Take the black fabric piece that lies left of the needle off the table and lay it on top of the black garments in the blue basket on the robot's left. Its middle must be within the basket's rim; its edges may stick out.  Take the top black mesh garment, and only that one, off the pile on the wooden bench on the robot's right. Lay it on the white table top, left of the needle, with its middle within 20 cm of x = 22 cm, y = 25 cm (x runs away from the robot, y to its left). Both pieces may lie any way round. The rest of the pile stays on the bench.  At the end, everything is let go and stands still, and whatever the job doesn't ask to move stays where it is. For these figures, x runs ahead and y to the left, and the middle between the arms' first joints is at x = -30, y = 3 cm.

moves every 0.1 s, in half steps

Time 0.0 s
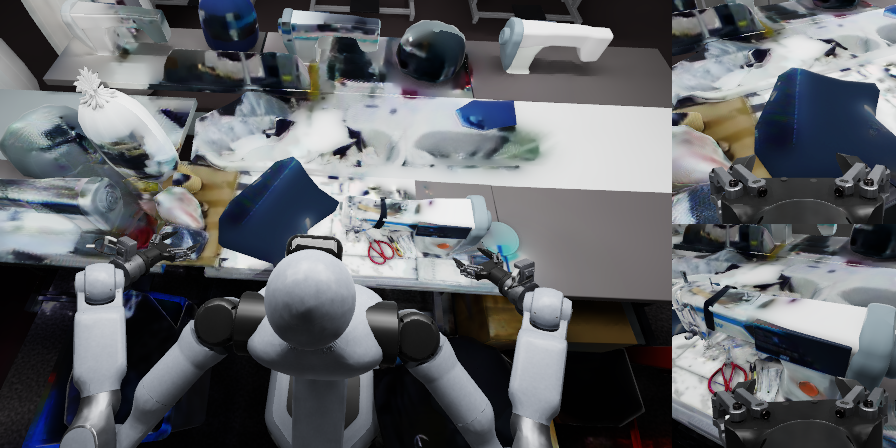C560 R601744363468558575593502538090e595712223 L384744375536559572589500455090e379710235

L504504504500502502500e494498504
L517514511496510504500e481496519
L535530522492520508500e460490540
L552544529491528512500e443486559
L566558533489536517500e434482577
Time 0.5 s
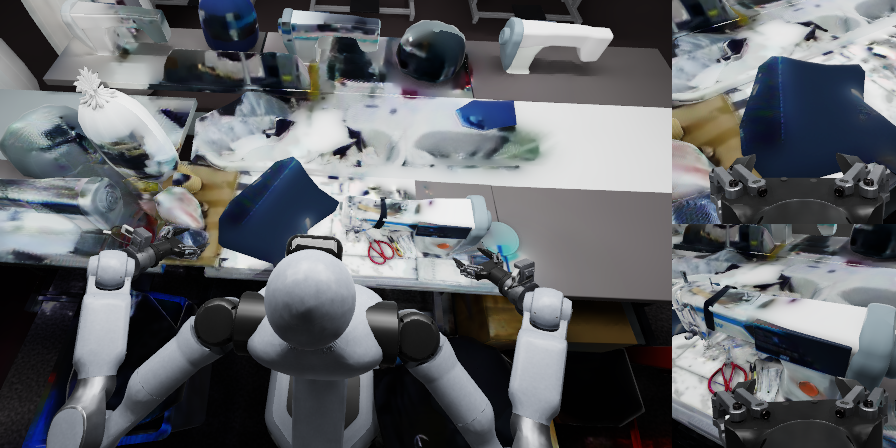C560 R601744363468558575593502538090e595712223 L392751380542566562581505441090e371707245

L576568532485544523500e427476598
L582578528483550527500e426470618
L583584522483554529500e433464634
L579590512484558533500e443460643
L572590504484560535500e456456652
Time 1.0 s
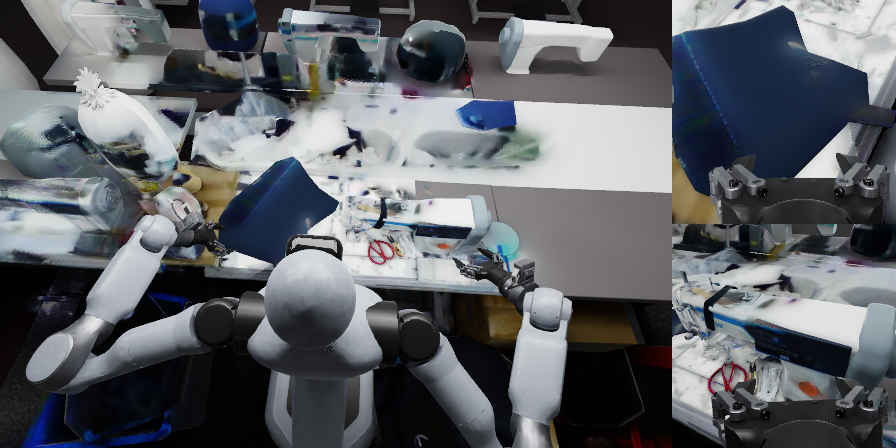C560 R601744363468558575593502538090e595712223 L411772386543585530541512410090e355699277

L562588497486560537500e472454656
L546584492488560539500e488454655
L533580484488558539500e504454650
L521570487488556539500e515458641
L509558490490550537500e525458629
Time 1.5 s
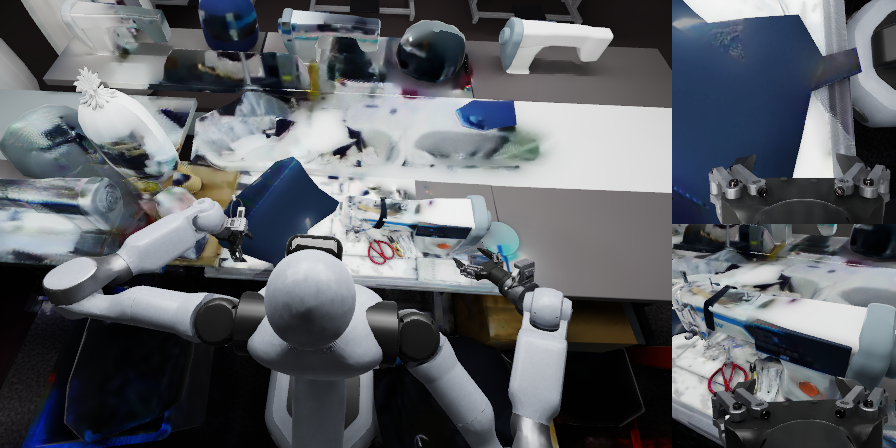C560 R601744363468558575593502538090e595712223 L420791385518598504486507401090e353688314

L498544498494542532500e529462607
L496536498495536526500e530472583
L494524500497526518500e525478559
L496514498499514510500e516486533
L496506500500506504500e507494514
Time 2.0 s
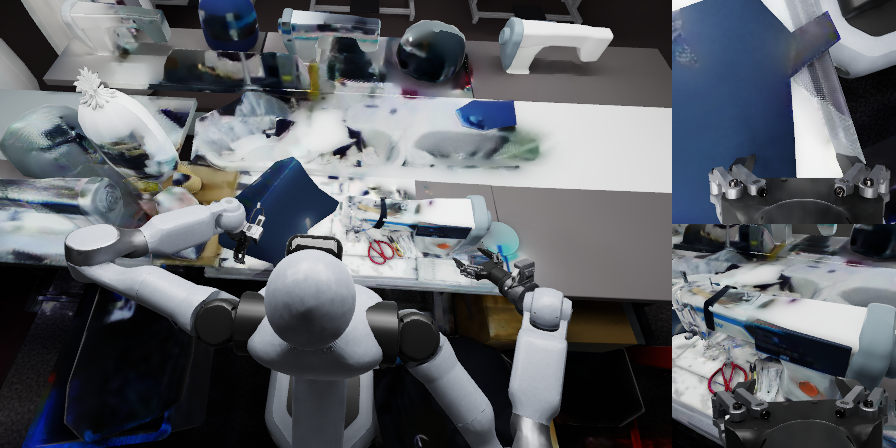C560 R601744363468558575593502538090e595712223 L420797385501600499463500407090e359682331

hold
hold
hold
hold
L500502502500500502474
L502506502500500502474
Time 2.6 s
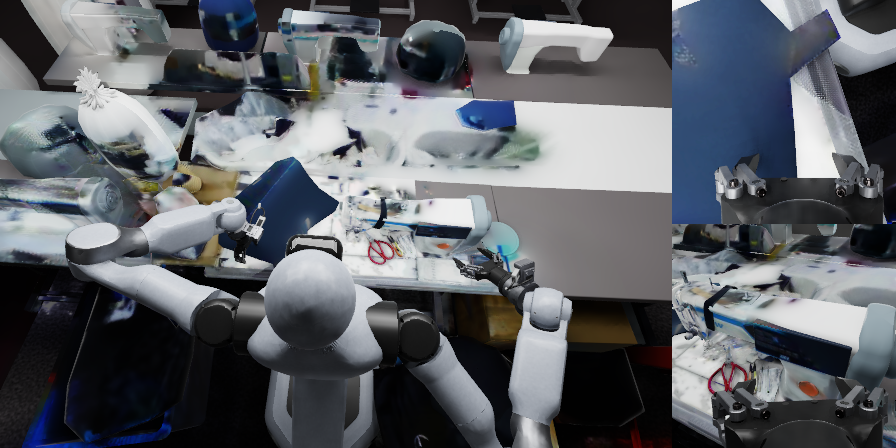C560 R601744363468558575593502538090e595712223 L420798385501600500462500408082e359681332

L502510500500498500482
L502512496498498500495
L500512496
L502512498
L502512498
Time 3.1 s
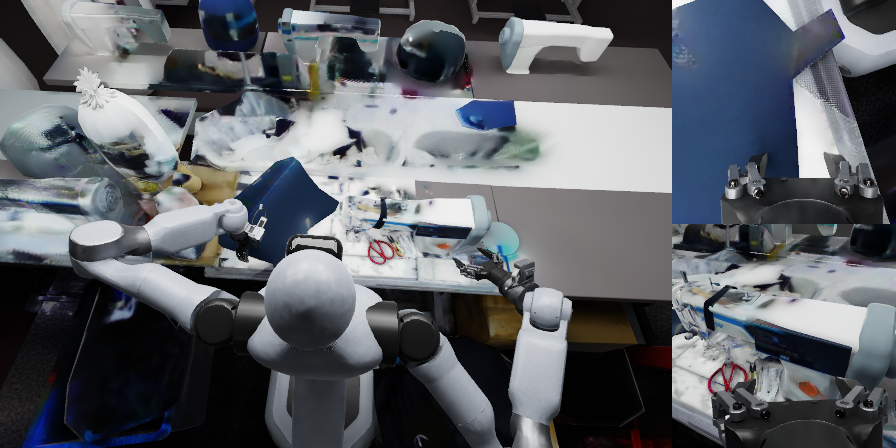C560 R601744363468558575593502538090e595712223 L421800386501600500462500408064e360681334

L502512496
L500512496
L500512496
L502514496
L500500500
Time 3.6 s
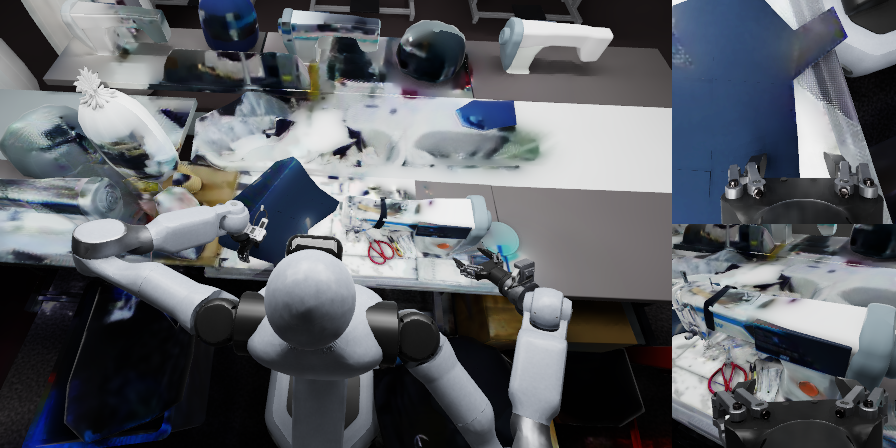C560 R601744363468558575593502538090e595712223 L421802386501600500462500408064e361682335

L500500500
hold
hold
L500502500502500500460
L500502500502500500460
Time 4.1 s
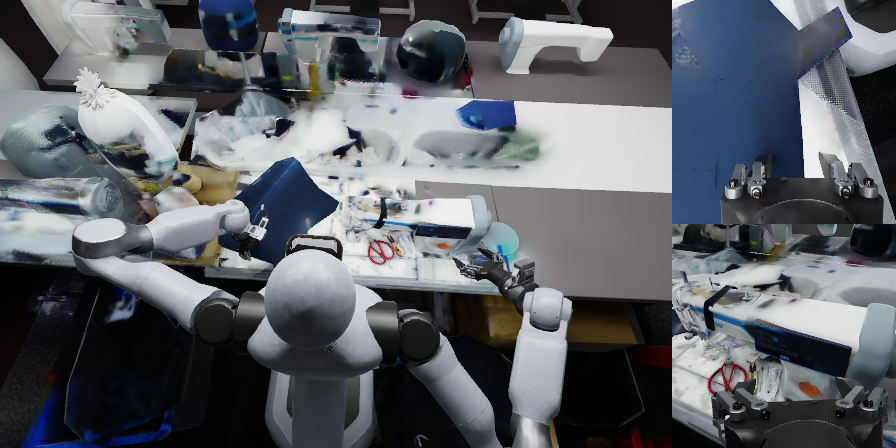C560 R601744363468558575593502538090e595712223 L421801387501600501462501408044e361682335

L498502492498500500460
L500504494498500500464
L498504498500500500474
L498504500500500500491
L498502500500500500492
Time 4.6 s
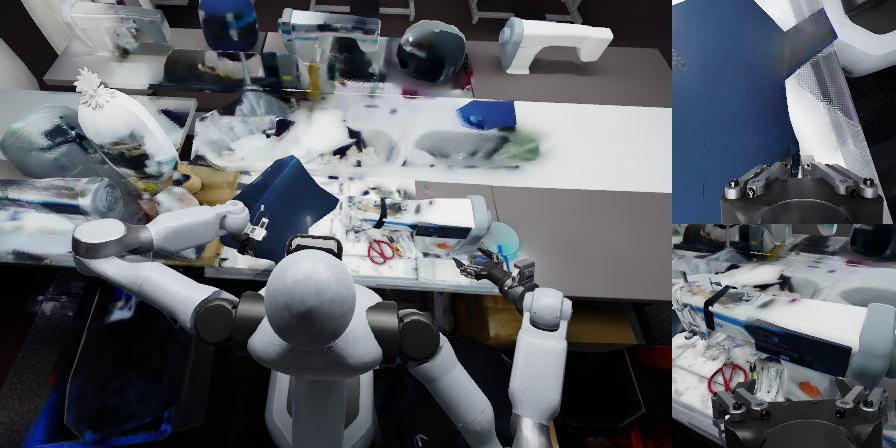C560 R601744363468558575593502538090e595712223 L421802386501600500462500408009e360682334

L498500500500500500492
L498500498500500500492
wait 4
L492458506502498500492
L483414513504498498492
L485390525508498496492
L487388527508498498492
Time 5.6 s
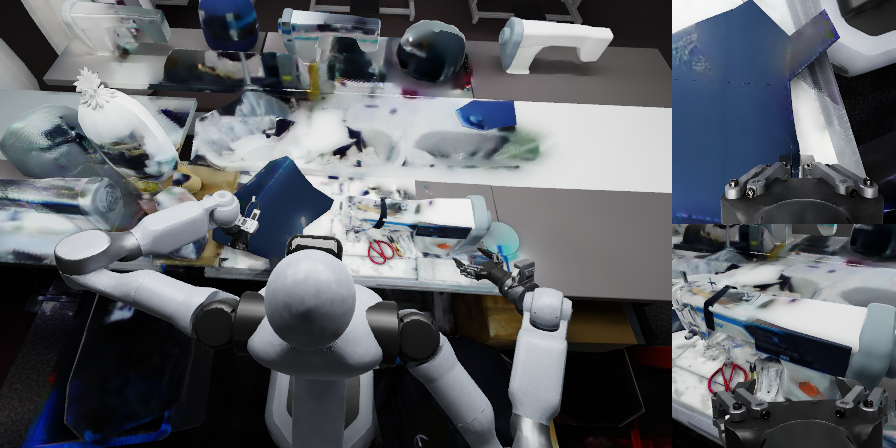C560 R601744363468558575593502538090e595712223 L417786386501600500464501407009e357681325

L489388519508500498492
L493386512508500498492
L494388504510490497492
L498390502512482497492
L500392496512476497492
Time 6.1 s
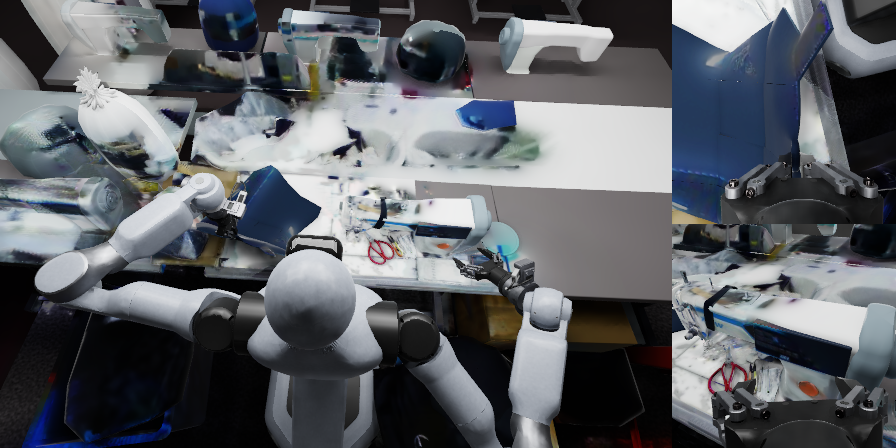C560 R601744363468558575593502538090e595712223 L414760386502600505473505404009e354680314

L500390494514474499492
L500388492512476499492
L493380484510474501492e515386447
L485368485512472501492e521380435
L481366485512472503492e528388426
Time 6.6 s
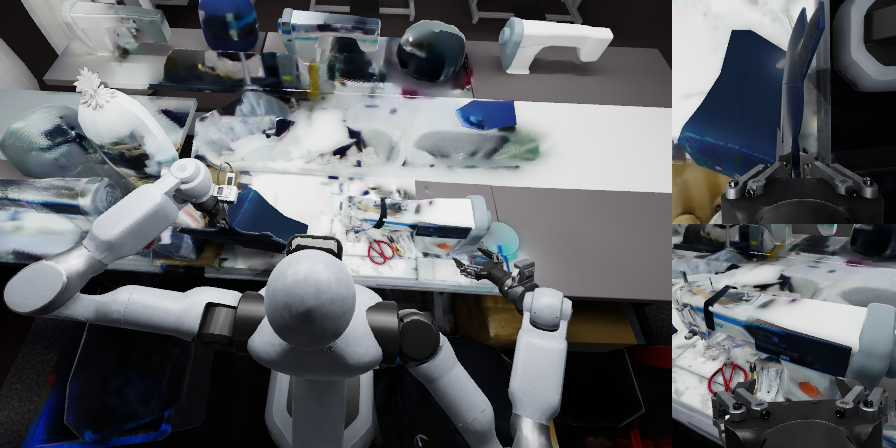C560 R601744363468558575593502538090e595712223 L414737381501599510492510401009e355666305

L483378489512476503492
L489390487510478501492
L489388489510476501492e550410427
L489388489510476501492e562406423
L487386489512476501492
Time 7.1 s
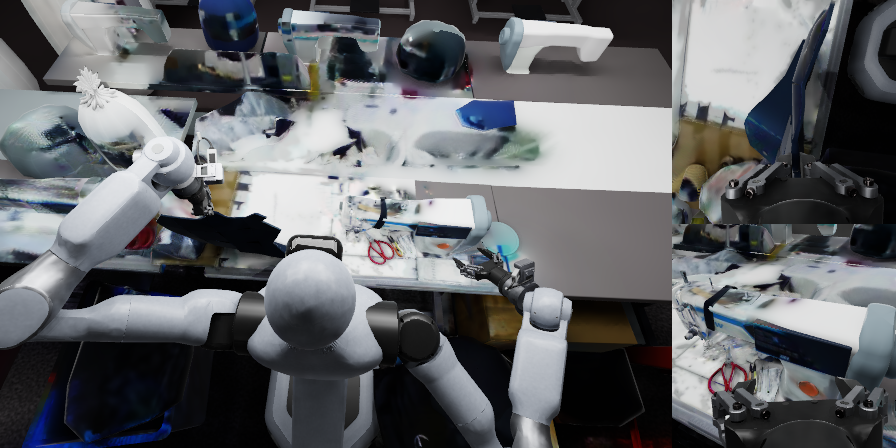C560 R601744363468558575593502538090e595712223 L412706376497598517515518403009e369640286

L489388487510478501492
L491388486510478501492e598416421
L487386487510476501492e616418420
L488428495508484502492
L492474502504494502492
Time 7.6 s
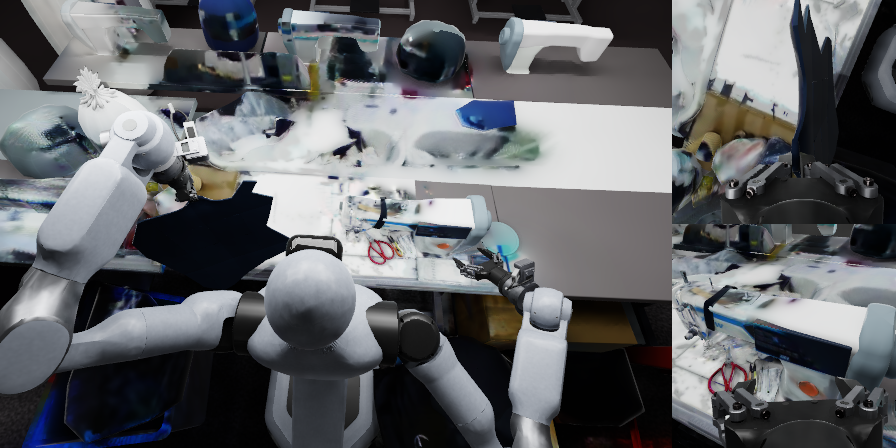C560 R601744363468558575593502538090e595712223 L410684372493597522531523408009e388624271

hold
L502496502
L502496502
L502496502
L502498500
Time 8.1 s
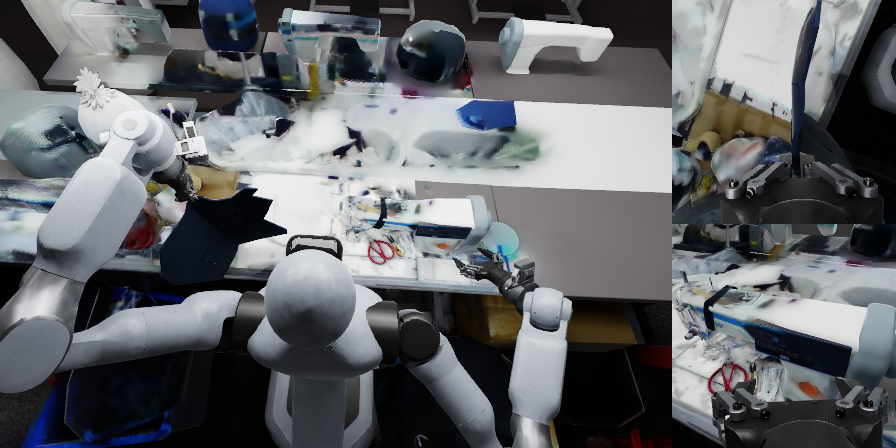C560 R601744363468558575593502538090e595712223 L409684372493597522531523408009e388624271

L502498500
L492494504504498500492e498502496
L461484514510492501492e495508488
L411468527516482501492e491516476
L365456531522470501492e486526469
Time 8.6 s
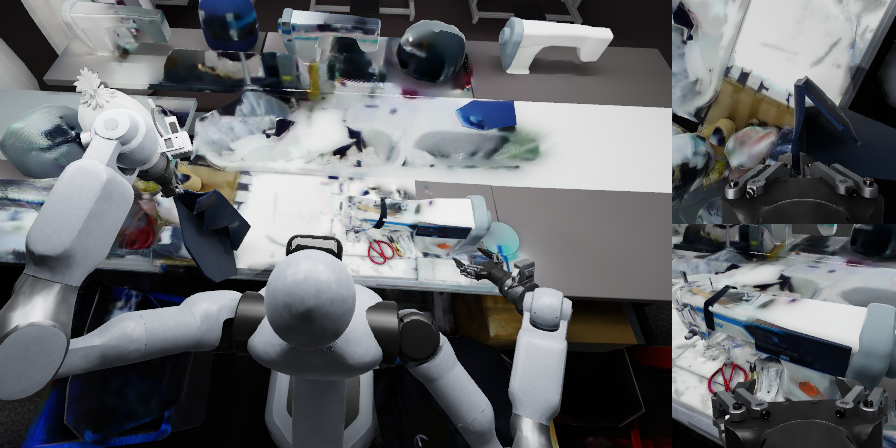C560 R601744363468558575593502538090e595712223 L397680376489595529538531413009e387627267

L321450523528460503492e482534459
L284452503530454504492e479544451
L250462473528450505492e479550449
L229480440526444505492e477556449
L219502402522440505492e477562451
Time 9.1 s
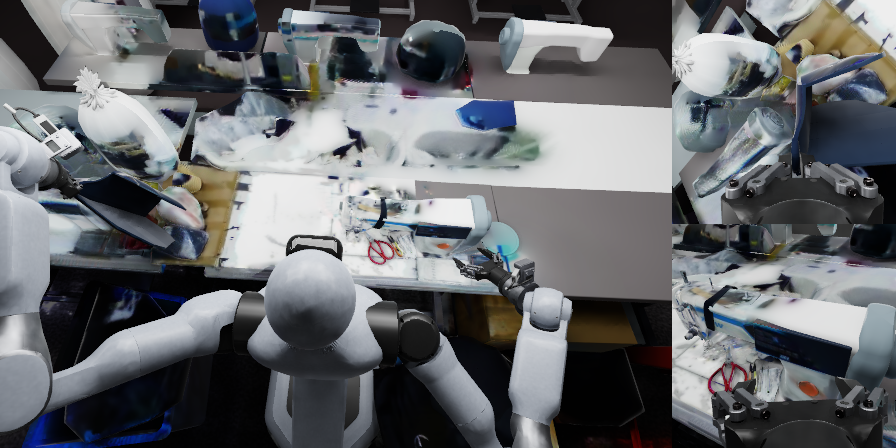C560 R601744363468558575593502538090e595712223 L336670369466584542566553447009e382638256

L225532368514442505492e478564455
L241558339508442506492e478566461
L269582322502446504492e478566465
L302600316496450502492e481562473
L339606322492456500492e481558479
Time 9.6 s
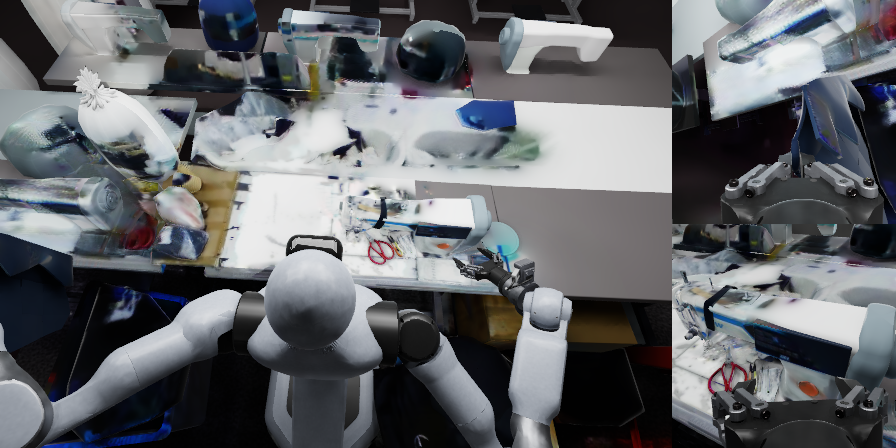C560 R601744363468558575593502538090e595712223 L280685331446580525579559481009e377652247

L378602338490464501492e485552483
L411590364490472501492e489544487
L441572399490480499492e492532492
L469544444494490498492e494520498
L489518481e498508498
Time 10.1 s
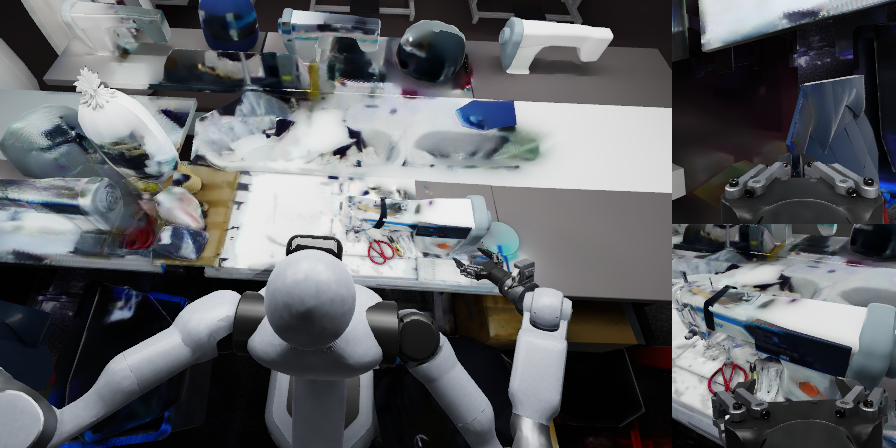C560 R601744363468558575593502538090e595712223 L259704300442581505581558494009e374662245

L496506496
hold
hold
hold
hold
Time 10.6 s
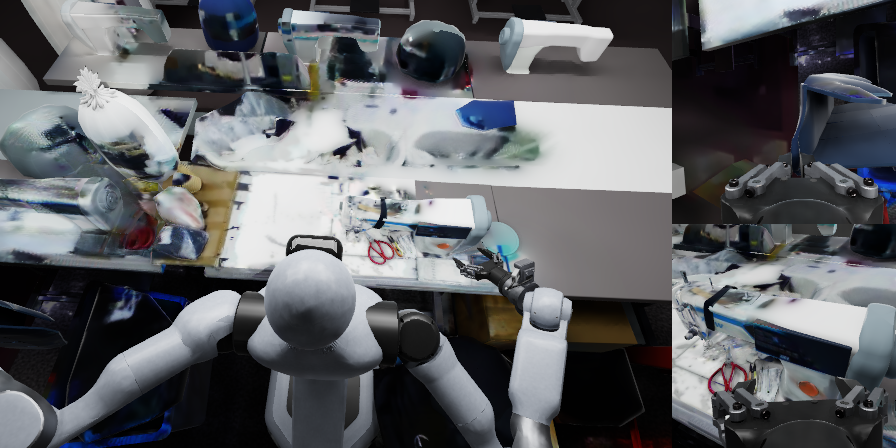C560 R601744363468558575593502538090e595712223 L259704299442581505581558494009e374662245

L500508502e500502500
L500528504e500504498
L500558508498502500492e500510496
L505588510496504498492e498516494
L513616511496506494492e498520492
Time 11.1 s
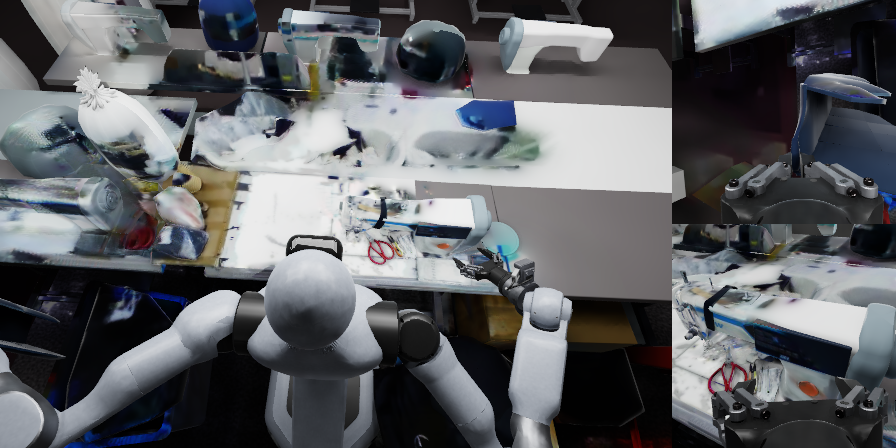C560 R601744363468558575593502538090e595712223 L258717301442581505581558492009e374665244

L523642513496506494492e498524492
L537664514498506492492e497528490
L555682515497508488492e497530490
L573694510499506488492e497534490
L594702507499504486492e497536490
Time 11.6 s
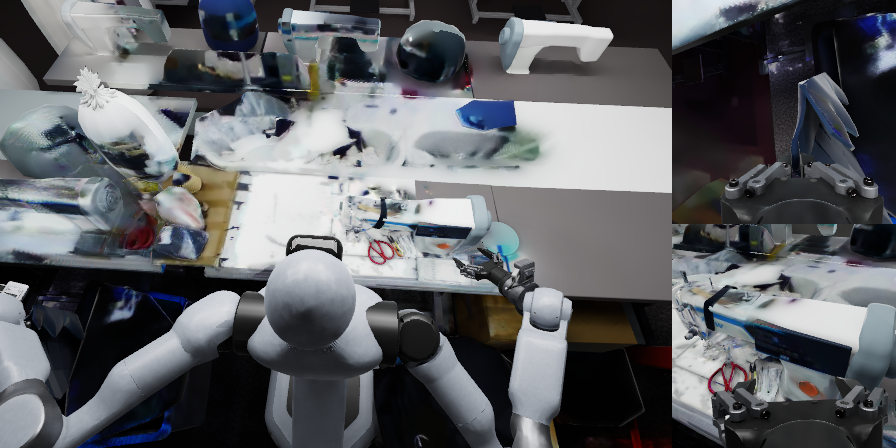C560 R601744363468558575593502538090e595712223 L267755304446584508583554489009e374671241

L620708500499504482492e498536492
L636698497501502482492e498536492
L652688492499500480492e498538494
L666674488499498480492e498538496
L671656483499498480492e498536496
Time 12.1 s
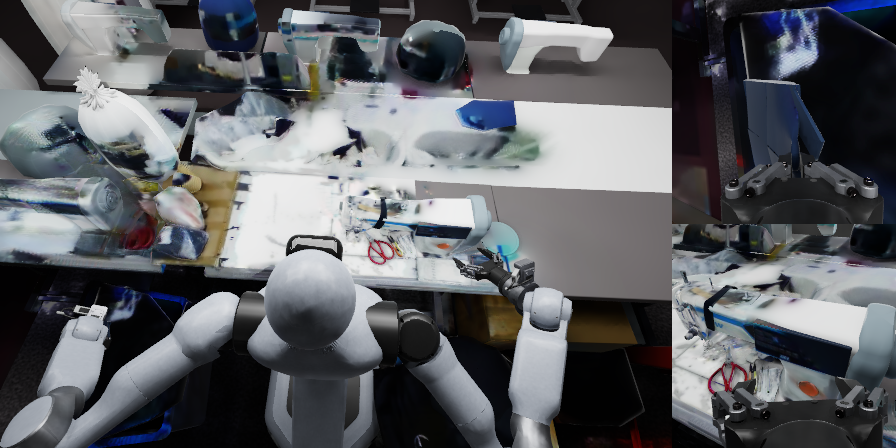C560 R601744363468558575593502538090e595712223 L303807302459591508591541490009e373681239

L675636477497498480492e498534496
L669612475497496482492e498530498
L659590476497496482492e498526500
L641570475495498484492e498524500
L615552478495498486492e500520500
